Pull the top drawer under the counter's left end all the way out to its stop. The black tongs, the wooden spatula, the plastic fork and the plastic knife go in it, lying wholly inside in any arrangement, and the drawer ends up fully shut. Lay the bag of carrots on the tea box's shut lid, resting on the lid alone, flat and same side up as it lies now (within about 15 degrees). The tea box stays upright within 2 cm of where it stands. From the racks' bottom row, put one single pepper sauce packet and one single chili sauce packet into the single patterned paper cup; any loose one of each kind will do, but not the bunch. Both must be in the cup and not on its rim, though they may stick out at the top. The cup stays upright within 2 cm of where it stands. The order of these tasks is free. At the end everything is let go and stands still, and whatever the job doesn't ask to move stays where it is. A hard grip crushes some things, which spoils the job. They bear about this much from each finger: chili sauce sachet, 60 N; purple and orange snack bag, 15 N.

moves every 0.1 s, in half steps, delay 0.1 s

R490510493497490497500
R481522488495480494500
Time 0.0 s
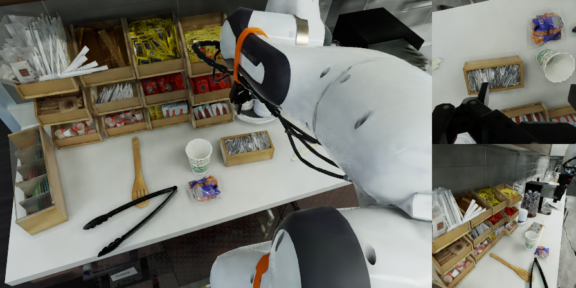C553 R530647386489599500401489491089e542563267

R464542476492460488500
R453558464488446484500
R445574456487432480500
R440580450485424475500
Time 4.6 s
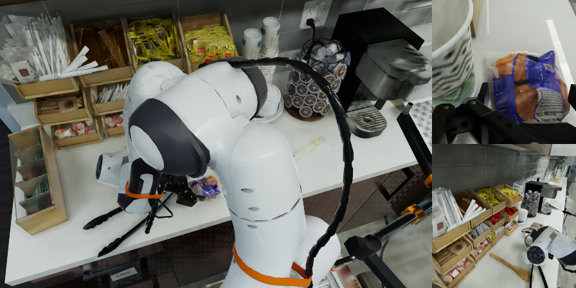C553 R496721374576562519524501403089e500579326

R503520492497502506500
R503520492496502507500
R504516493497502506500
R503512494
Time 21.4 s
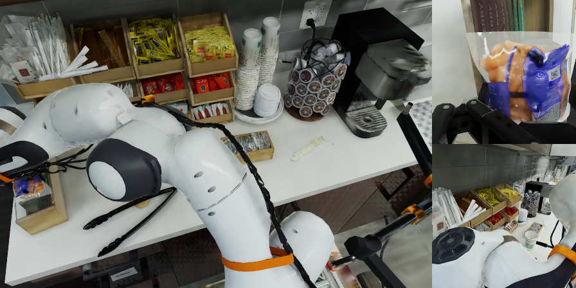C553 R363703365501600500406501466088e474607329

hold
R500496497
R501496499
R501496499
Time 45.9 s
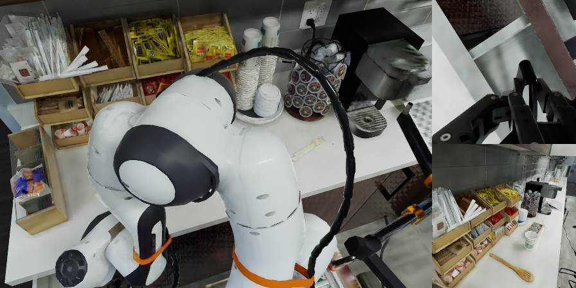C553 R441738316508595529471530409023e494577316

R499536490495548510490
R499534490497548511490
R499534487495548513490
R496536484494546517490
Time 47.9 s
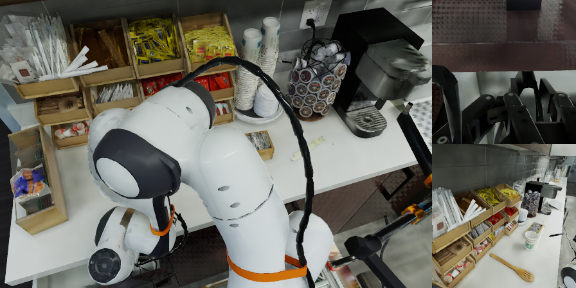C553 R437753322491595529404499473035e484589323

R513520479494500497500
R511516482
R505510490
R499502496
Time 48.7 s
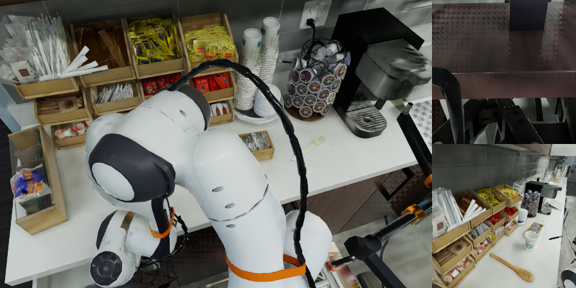C553 R438756320493596526404500473044e482590323

hold
hold
hold
hold
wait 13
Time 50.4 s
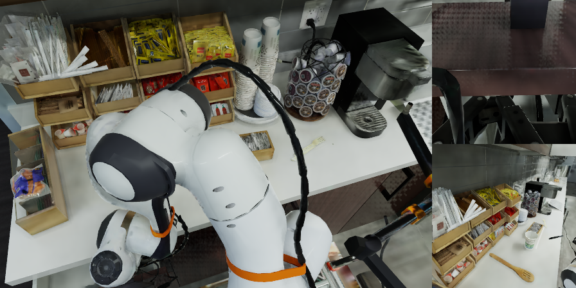C553 R438755320492596526404500474044e482590323

hold
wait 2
R500492492490498495500
R502484487480498494500
R506450480468500489500
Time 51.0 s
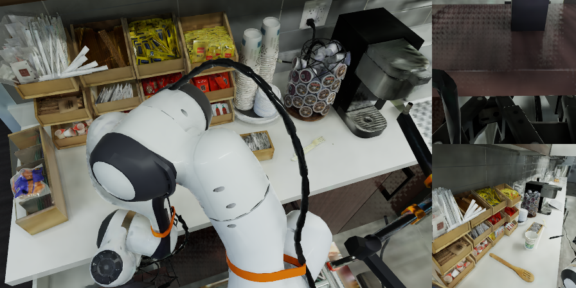C553 R438755319493597524404500472044e483589323

R509430481464502487500
R510428485469502490500
R512394489478502494500
R515372489483500494500
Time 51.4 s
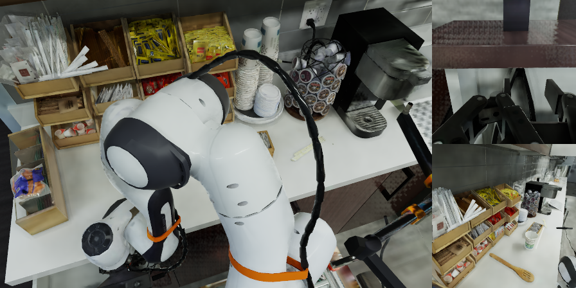C553 R438749316497600509404500473044e488586325

R519388491490500495500
R523374519503500500495
R525364542512502508495
R518362584523504519495
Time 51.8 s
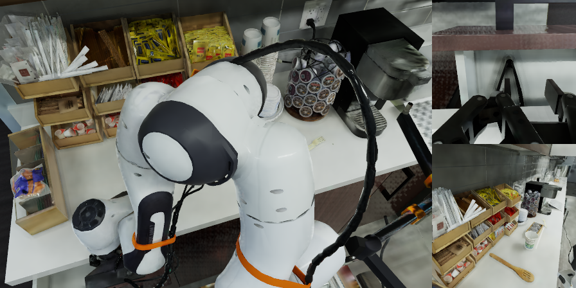C553 R436730315496600499404496473041e504573318

R515366622534504528500
R519392655532502525500
R518416669523498519500
R509444674504494507500
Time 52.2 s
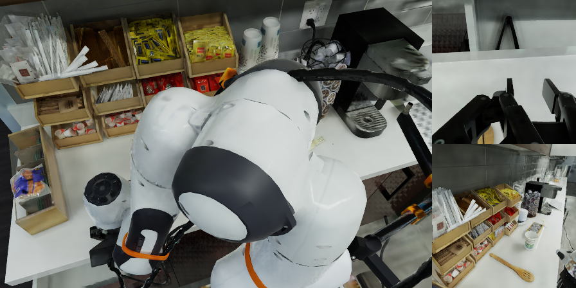C553 R437712332484598510405487473039e515564301

R498468674487490501500
R488488669475486493500
R476502668466484490500
R467520662466490490500
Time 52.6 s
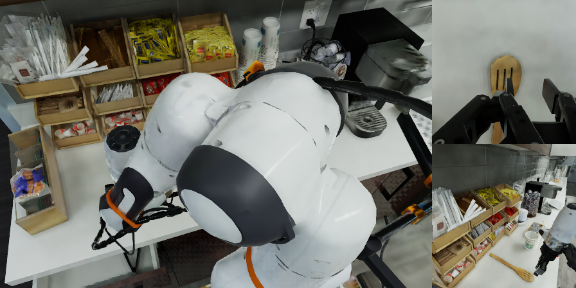C553 R443705360484598511406488468039e518563301

R462536659468496489500
R461558646476504486500
R460572636484510482500
R461580613491518481500
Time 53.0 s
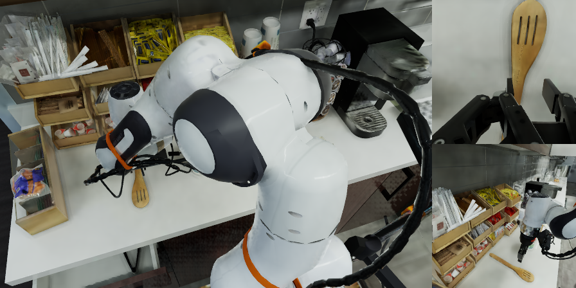C553 R442706383490599502406491467039e516569318

R458582596497522479500
R461566558495518483500
R466546531496512487500
R476530512495508491500
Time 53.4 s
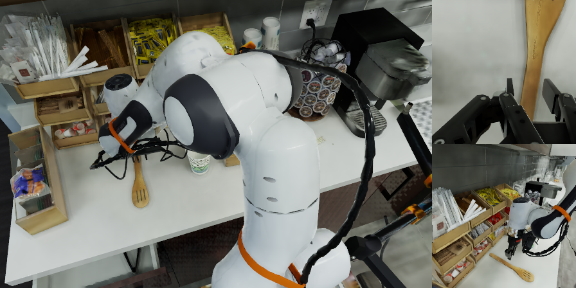C553 R440714397497600502403497474039e512577331

R484520507496506493500
R489516502496506493500
R492518500496506493500
R490518498496504496500
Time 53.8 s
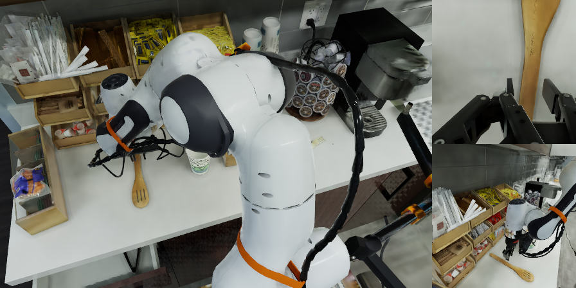C553 R438715398498600501403498475039e510579333

R492516500
R496510501
R500504503
hold
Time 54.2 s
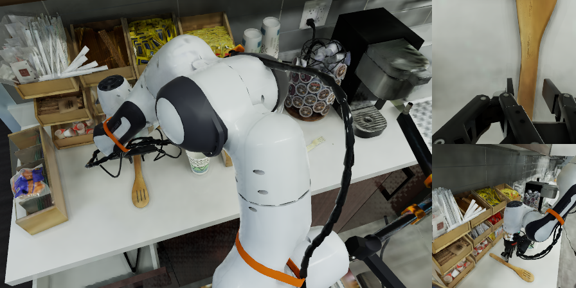C553 R437717398500600499403500477039e508581335

R503496500
R501496499
R503496497
R503496497
R503496497
R503496497
R503496497
R503496497
R496512498
R492528500
R490538498
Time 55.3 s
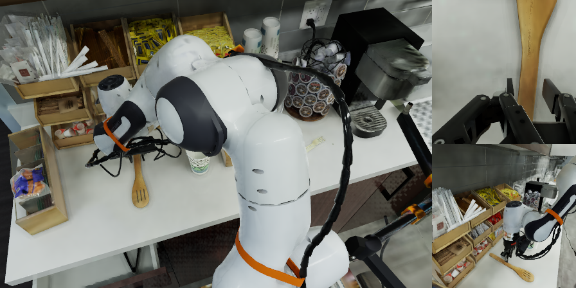C553 R437718398500600499403500477039e508582335

R489550500
R489550502
R487548507
R487536509
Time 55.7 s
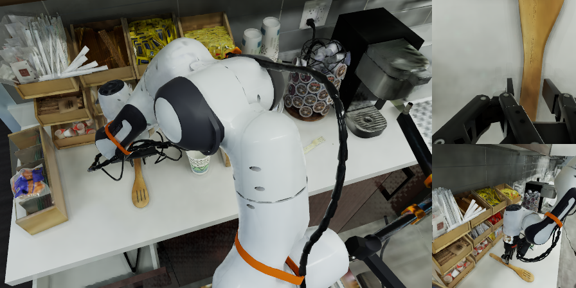C553 R437722397501600498403501476039e507583337

R485524511
R484516512
R484512512
R485512511
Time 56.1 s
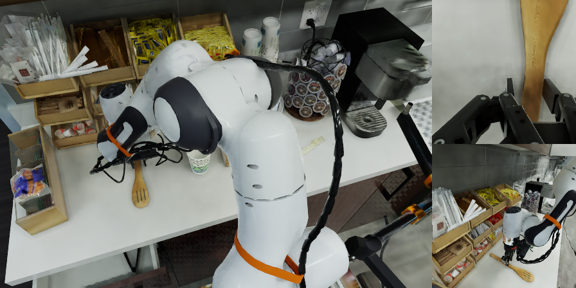C553 R437724397501600498403501476039e506584338

R487514509
R488514508
R491512505
R496506504
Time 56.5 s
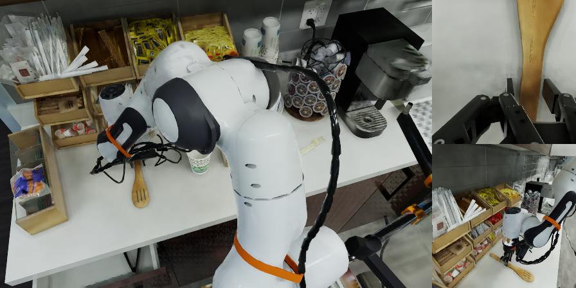C553 R436725398500600499403500477039e506585338

hold
hold
hold
hold
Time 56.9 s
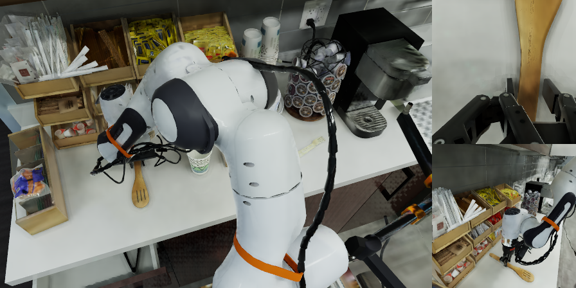C553 R435726398500600499403500477039e505586339

hold
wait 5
R503498497501500499461
R503498497501500499461
R503498497500500500464
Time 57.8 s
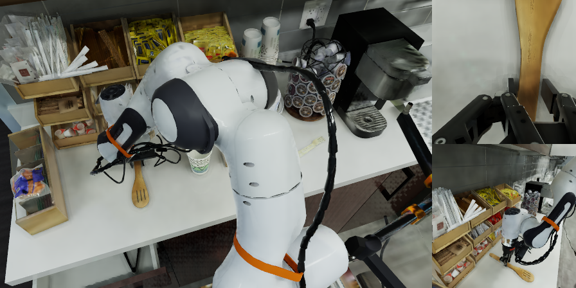C553 R435726398500600500403500477031e505586339

R503498497500500500474
R503498497500500500474
R503498497500500500474
R503498497
R503498497
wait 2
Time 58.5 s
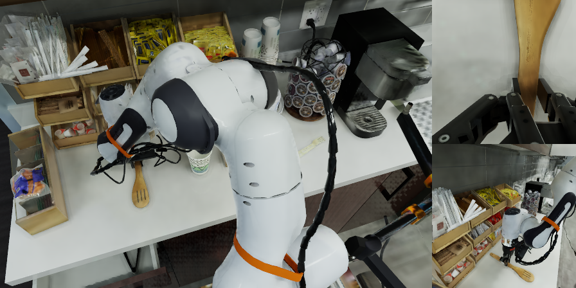C553 R436726398500600500403500477026e505586339

hold
hold
hold
hold
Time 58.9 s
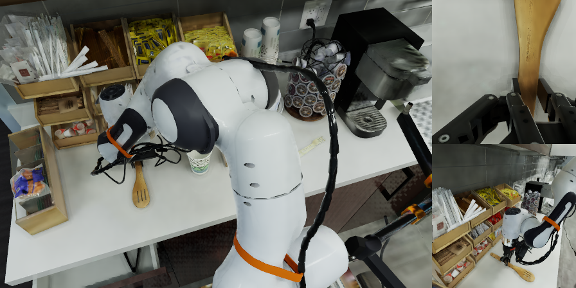C553 R436725398500600500403500477026e505585338

hold
R497472497500498500490
R499444496
R504436466500478500490
R512440434497460500490
R522450397496438498490
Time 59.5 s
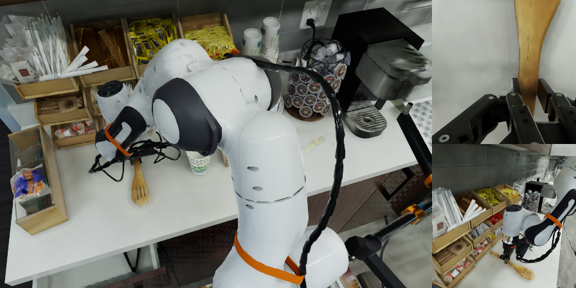C553 R435720398500600502404500473026e507582336

R531460378494426497490
R530464374496420498490
R527464376497416500490
R513468384499416501490
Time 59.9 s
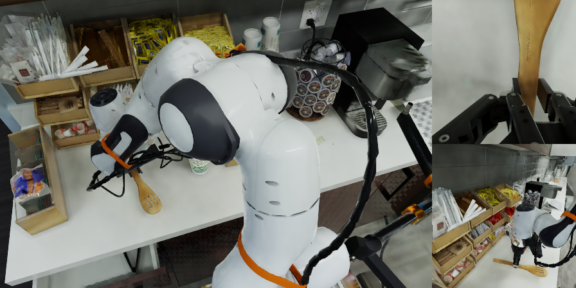C553 R437715381501600501419501441026e510575328

R501472390497416503490
R485480399497416503490
R471484404498414504490
R461488411498414504490
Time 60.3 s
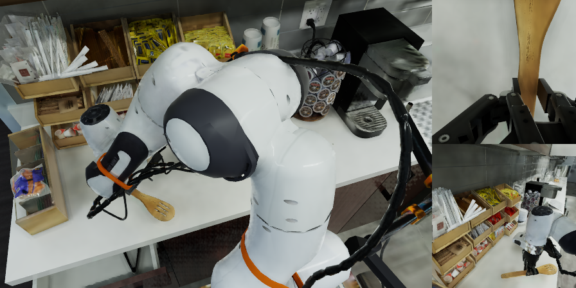C553 R437712364502600500450501413026e513570319

R456490412498414504490
R452490416498414504490
R449490416498414504490
R424500415501414504490
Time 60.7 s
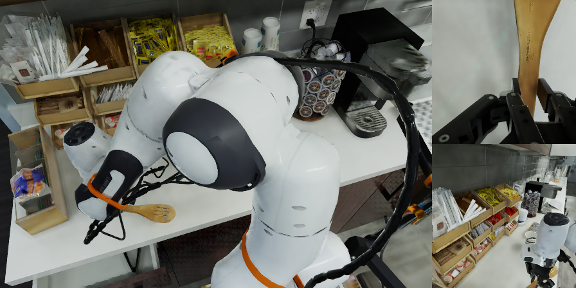C553 R433712351502600500485500401026e512569316

R400508413501414504490
R373522416500422503490
R350532418496430504490e419562562
R375550447494450503490e417570569
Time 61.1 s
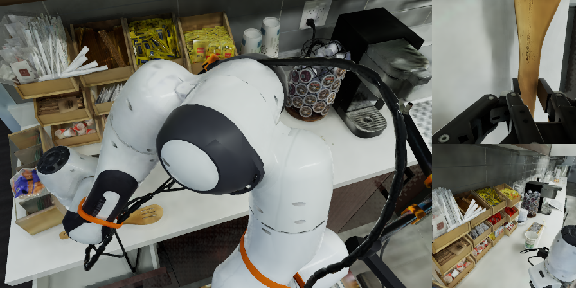C553 R424713337502600503526502403026e509570315

R406566475493468501490
R442570502494482500490
R460564513494492500490
R464542514496496501490
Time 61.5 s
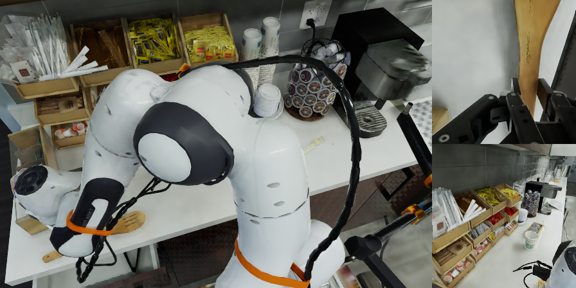C553 R412721329501600502545501411026e499577322

R464522511
R463508507
R463502507
R466500507
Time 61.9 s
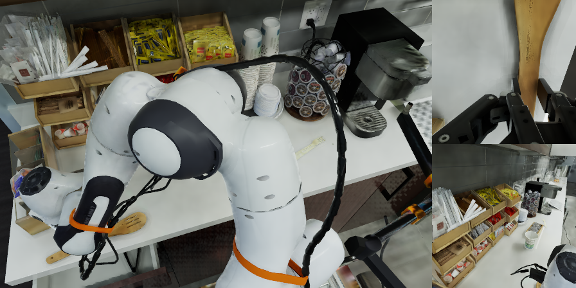C553 R412725329502600500546499411026e497580325

R469502507
R474504508
R483506505
R491506503
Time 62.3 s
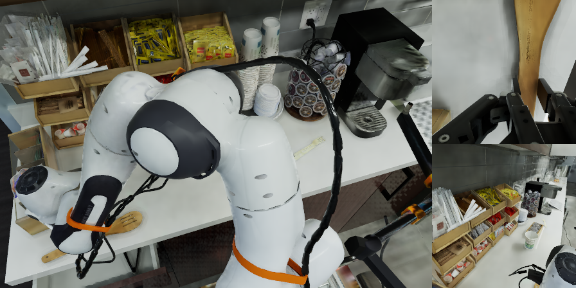C553 R409724330500600500546500411026e496581326

hold
hold
R503496500
R503496500
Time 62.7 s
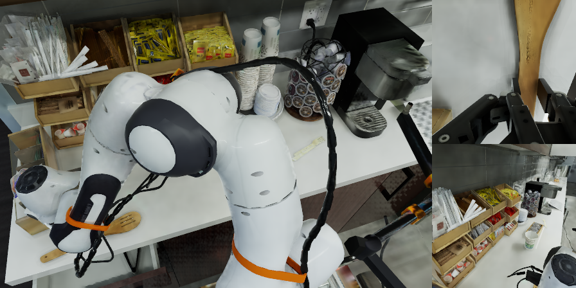C553 R408725330500600500546500411026e495582327

R503496500
R504496499
R503496500
R504496502
R504496502
R504496502
R504496502501500499518
R504496502501500499518
R504496502501500499518
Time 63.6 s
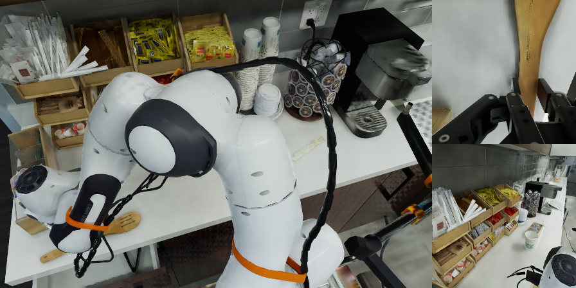C553 R407725330500600500546500411030e495582327

R504496499500500500511
R504498499
R503500497
R504502496
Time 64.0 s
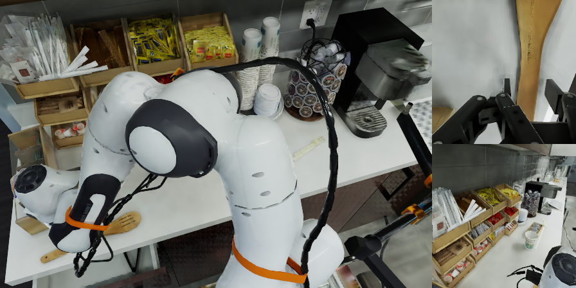C553 R407725331500600500546500411044e495582326

R504502496
R504502496
R503500497
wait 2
R476496486503500494500
R453492476508500488500
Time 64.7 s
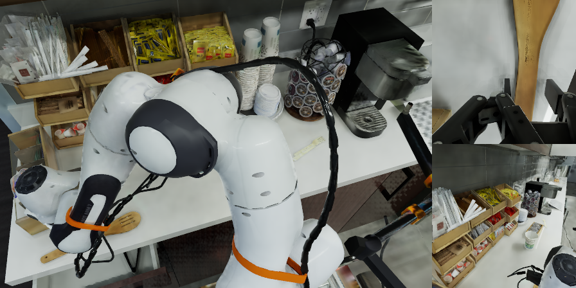C553 R408725330500600500547500412044e495582326

R425490461511500479500
R398492453514500474500
R388504454514500474500
R385520459514502474500
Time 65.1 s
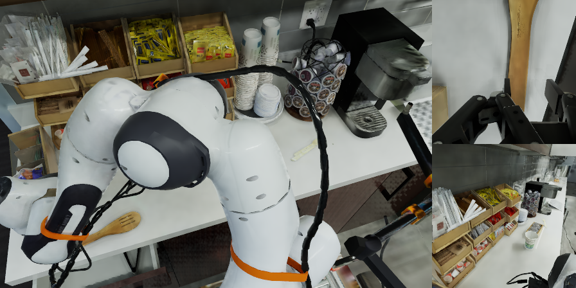C553 R401720324510599506547501412044e489583322

R403536473509502478500
R417548484506504480500
R442548499505504487500
R461544511503504492500
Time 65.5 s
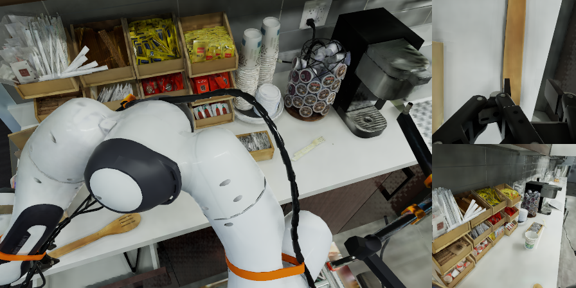C553 R390720317520597512548501412044e478591318

R475536515
R484528515
R487524512
R487522509
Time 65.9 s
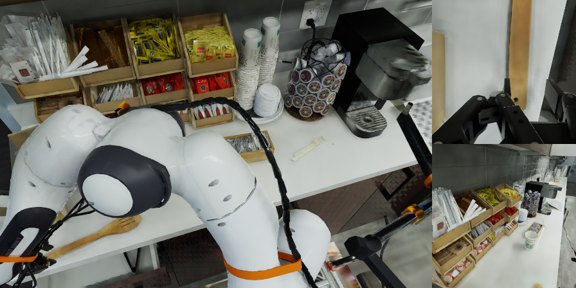C553 R387722318522597512547500412044e475595318

R488522505
R491518503
R496510501
hold
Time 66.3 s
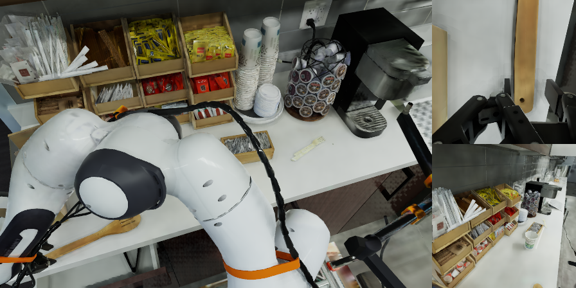C553 R386725318523596512546500411044e473598319

hold
R503494500
R503494500
R504496499
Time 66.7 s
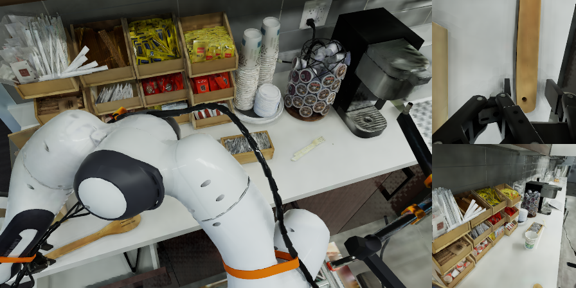C553 R385725319523596512546500411044e472599319

R504496499
R504496499
R504496499
R504496499
R504496499
R504496499500498500460
R504496499500498500460
R506498500500498500460
R506498500500500500469
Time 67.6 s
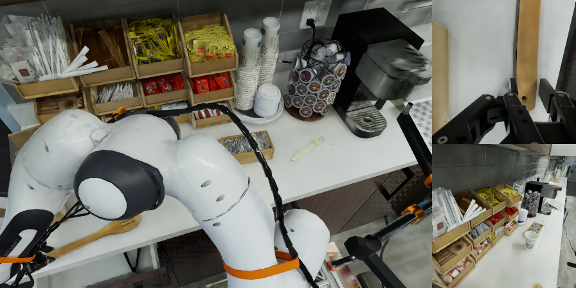C553 R385725319523596512546500411026e473599319

R506500500500500500478
R504502499499500499489
hold
hold
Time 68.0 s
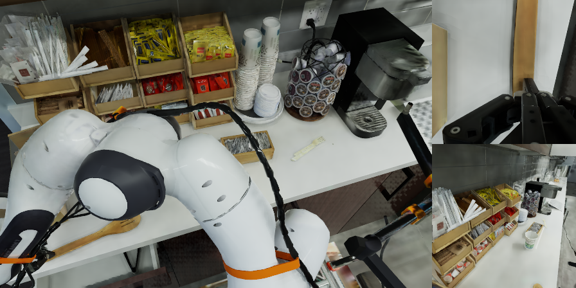C553 R386725318523596513547500412000e473598319

hold
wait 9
R497498500499500501539
R496494501499500501539
R496494501499500501536
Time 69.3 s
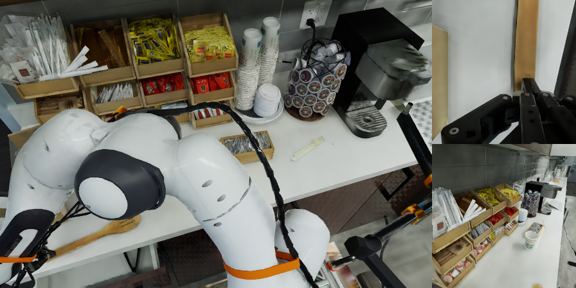C553 R386725319523596513546500411003e473598319

R497496500499500501526
R497496500499498501517
R499496499499498501508
R499504499
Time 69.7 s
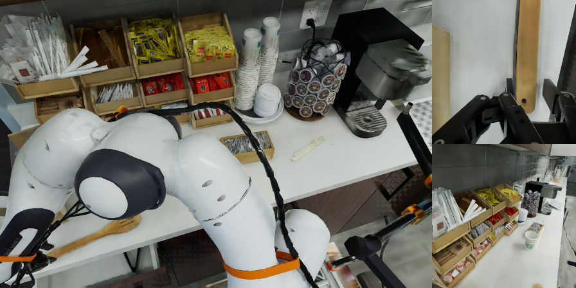C553 R386724319523596513546501411039e473598319

R499510499
R499510499
R499510499
R497510497
R497510497
R497510497
R497510497
R497508500
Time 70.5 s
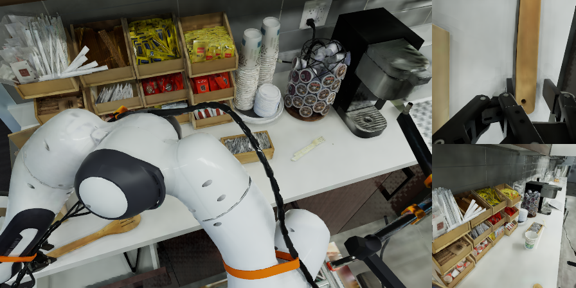C553 R386725319523596513547500412039e473598319

R497506500
hold
hold
hold
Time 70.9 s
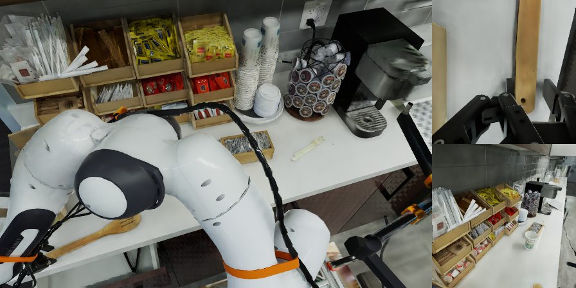C553 R386726319523597512547500412039e473599319

hold
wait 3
R500498503501500499461
R500498503501500499461
R500498503501500499464
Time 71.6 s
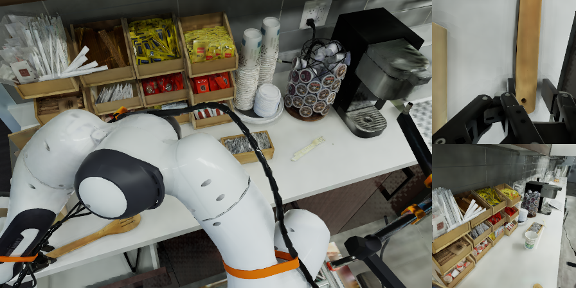C553 R386726319523597512547500412031e473599319

R501498501501500499474
R501498501501500499478
R501498501501500499478
R501498501501500499478
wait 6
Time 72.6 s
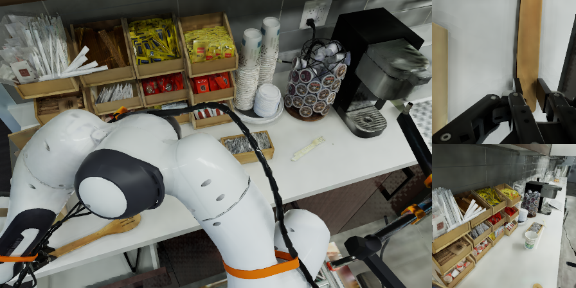C553 R386726319523597512547500412023e473599319

hold
hold
hold
hold
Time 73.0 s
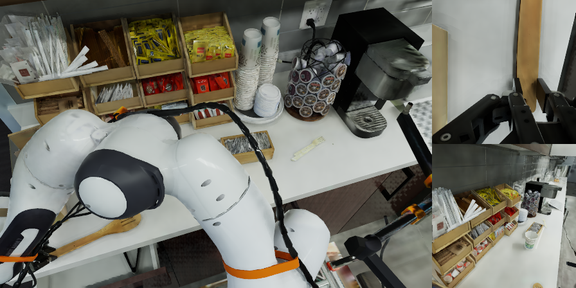C553 R386726319523596512547500412023e473599319

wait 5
R499490499
R499480499
R502468496
R503460492
R506466489
R508476488
